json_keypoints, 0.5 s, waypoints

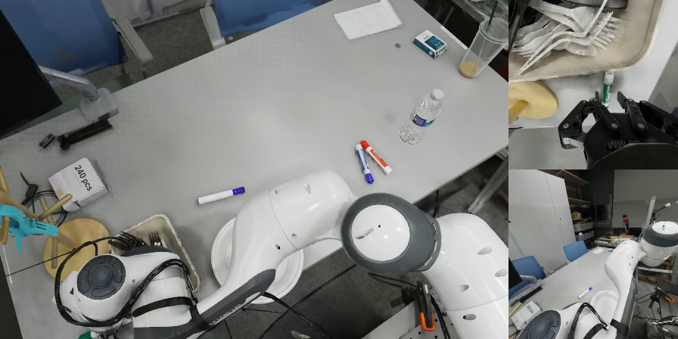R 518 516 22, 4 30 -95, -99 13 0, 48. Camera 277 276 934, 40 -24 -89, -53 -85 0
{"arm": {"points": [513.0, 479.2, 136.2, 551.4, 511.2, 22.0, 484.0, 520.2, 22.1]}}

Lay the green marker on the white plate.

{"arm": {"points": [515.3, 481.9, 131.8, 554.4, 513.9, 17.8, 487.0, 522.9, 17.4]}}
